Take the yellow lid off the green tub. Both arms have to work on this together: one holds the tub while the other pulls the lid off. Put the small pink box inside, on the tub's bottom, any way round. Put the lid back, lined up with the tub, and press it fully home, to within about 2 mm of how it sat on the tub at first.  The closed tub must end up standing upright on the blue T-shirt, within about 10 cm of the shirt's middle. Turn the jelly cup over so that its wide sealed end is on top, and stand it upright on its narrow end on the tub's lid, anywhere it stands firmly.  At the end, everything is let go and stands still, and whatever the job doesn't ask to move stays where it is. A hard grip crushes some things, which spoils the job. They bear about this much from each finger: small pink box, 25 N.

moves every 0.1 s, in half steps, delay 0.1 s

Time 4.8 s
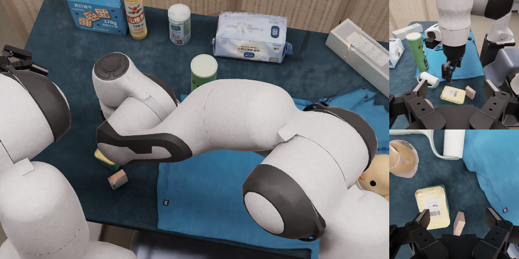C564 R455778384499600501582501443085e536658316 L412732392585550484481500402085e428647325

R449534520497484496500
R457530518497486496500
R463526517499486496500
R468522516499488496500
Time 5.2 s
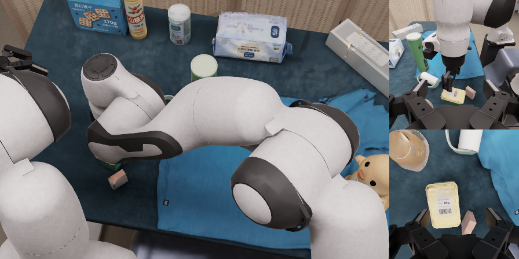C564 R449782385498600500585502448085e533663321 L412731392585550484481500402085e428647325

R474520513499490496500
R476520513499490496500
R478520512499490496500
R478520510499490494500
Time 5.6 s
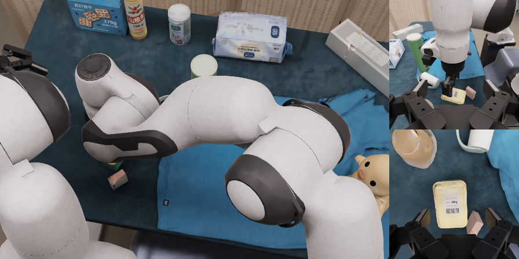C564 R445783387498600501587502451085e531666323 L412731392585550484481500402085e428647324

R483518509499492494500
R487514508499494494500
R491512508499496496500
R495510507499496496500
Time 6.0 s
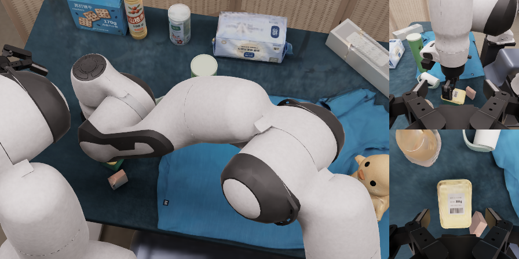C564 R443784387498600500588502452085e530668324 L412731391585550484481500402085e428647324

R497510507499496496500
R497510505499496496500
R497510505
R496508503
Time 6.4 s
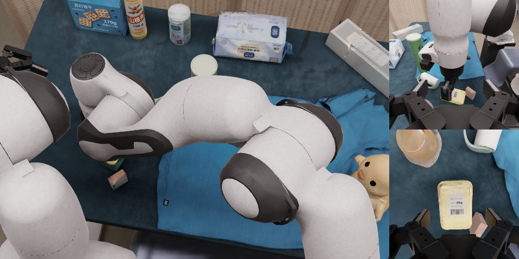C564 R443785387499600500588501453085e529668324 L412731391585550484481500402085e428647324

R498504502
hold
hold
hold
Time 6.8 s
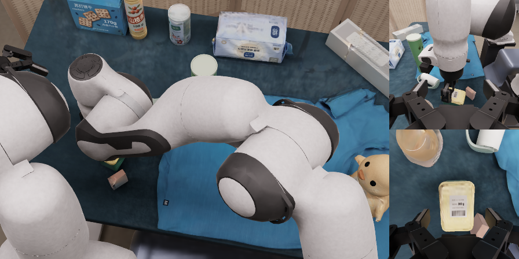C564 R443786388500600500589500454085e528670325 L412731391585550484481500402085e427646324

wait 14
R502512498
R499522496
R499532496
R498530498
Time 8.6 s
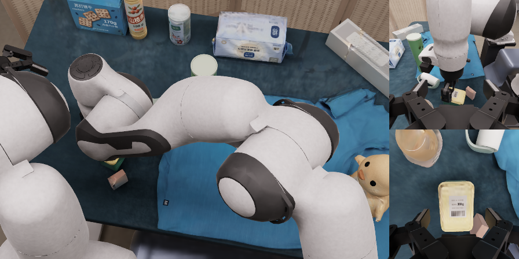C564 R443786388500600500589499454085e528670325 L412731391585550484482500402085e428646324

R494532501
R489532504
R487534505
R485536507
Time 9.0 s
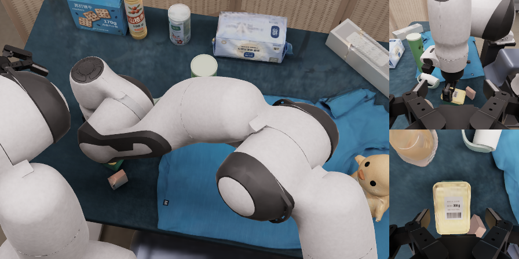C564 R444789387502600499589498454085e528670325 L412731391585550484481500402085e428646324

R483538507
R483534507
R483528507
R481522508
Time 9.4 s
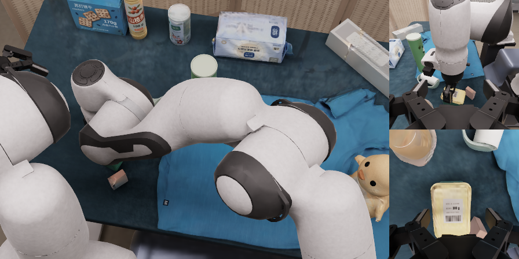C564 R444791387502600498589498455085e528671326 L412731391585550484481500402085e428646324

R481518508
R481516508
R485516507
R489512506
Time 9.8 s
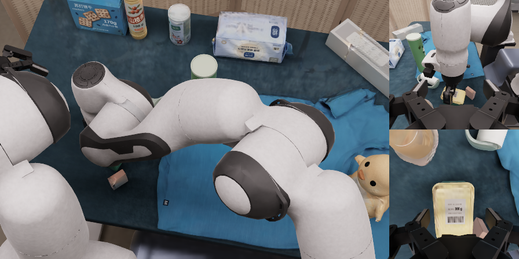C564 R443793387501600499589499454085e527672326 L412731391585550484481500402085e428646324

R493506505
R495500505
R497498505
R498496502
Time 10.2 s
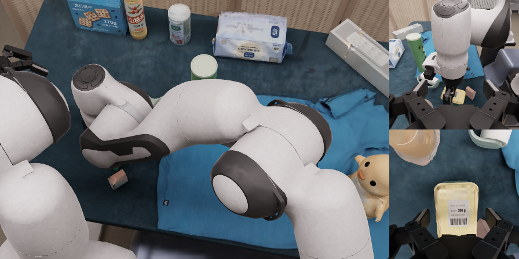C564 R442794387500600500589500454085e526673327 L412731391585550484481500402085e428646324

hold
hold
hold
hold
R502500498500500498460
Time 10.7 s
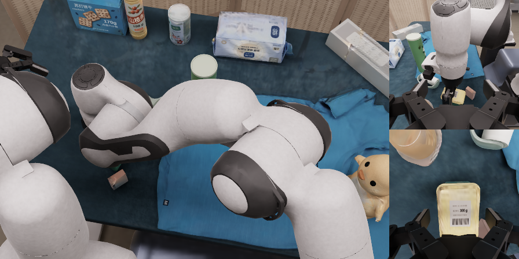C564 R442794388500600500589501454085e526673327 L412731391585550484481500402085e428646324

R502500500500500498460
R504500499500500498460
R504500499500500498460
R504500499500500498460
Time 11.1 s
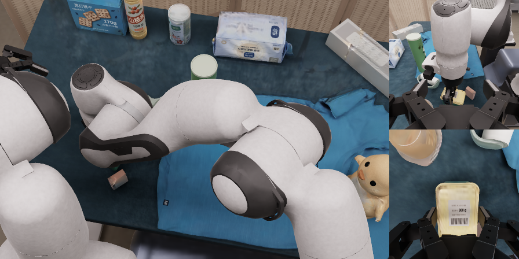C564 R442794388500600500589500454061e526673327 L412731391585550484481500402085e428646324

R504500499500500498460
R504500499500500498460
hold
hold
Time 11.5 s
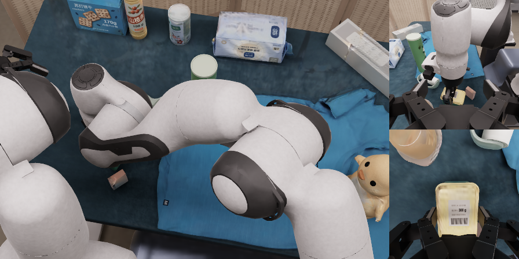C564 R442794388500600500589500454061e526673327 L412731391585550484481500402085e428646324

hold
hold
R502472500 L508504500
R502442500 L518510499
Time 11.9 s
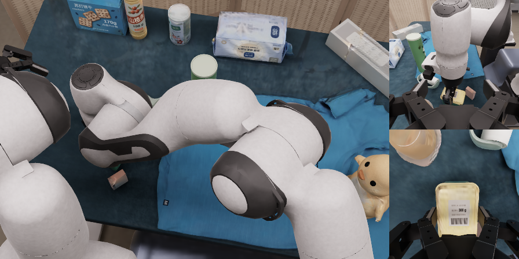C564 R442794388500600500589500454061e526673327 L412731391585550484481500402085e428646324

R512418498500504502490 L526516497
R523400494500508502490 L534518496
R548404487499518504490 L538520495
R573418478497526505490 L540520495
